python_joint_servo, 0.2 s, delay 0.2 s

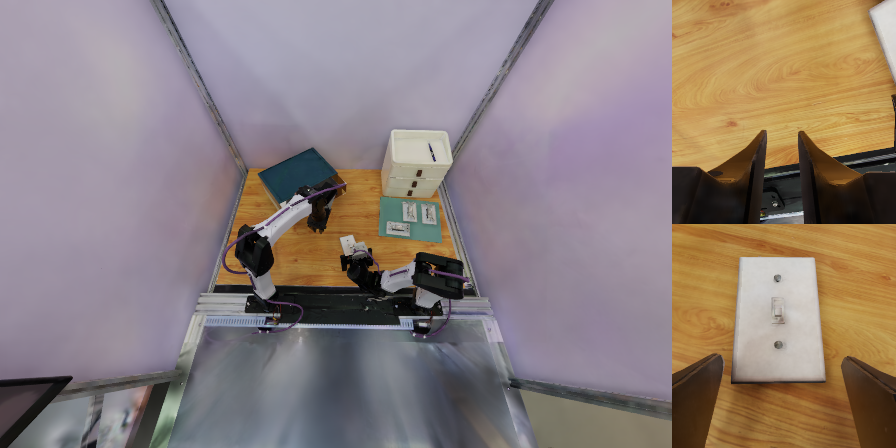R joints 74 92 23 36 54 27, 212 -43 47, 92 24 -32, 26 -96 3, 85. L joints -36 102 92 -68 -6 -18, 284 109 148, 22 -4 -97, -29 -96 -3, 20. Camera -158 25 954, 50 1 -86, 2 -100 0
right.servo_j([1.287, 1.611, 0.404, 0.620, 0.950, 0.465])
right.gripper.move(0.085)
left.servo_j([-0.625, 1.780, 1.612, -1.191, -0.097, -0.312])
left.gripper.move(0.020)

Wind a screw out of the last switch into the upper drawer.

right.servo_j([1.279, 1.615, 0.408, 0.636, 0.929, 0.466])
left.servo_j([-0.728, 1.996, 1.892, -1.333, -0.073, -0.165])
left.gripper.move(0.019)
